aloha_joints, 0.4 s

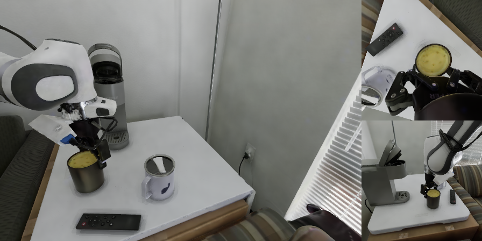R joints 15 44 -2 -105 4 150 9, 624 136 71, 0 0 -100, 0 100 0, 89. Camera 408 -302 442, 77 46 -45, 54 -84 5
[0.260, 0.766, -0.042, -1.835, 0.072, 2.618, 0.154, 1.00]

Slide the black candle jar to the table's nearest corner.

[0.260, 0.741, -0.040, -1.867, 0.076, 2.628, 0.152, 1.00]
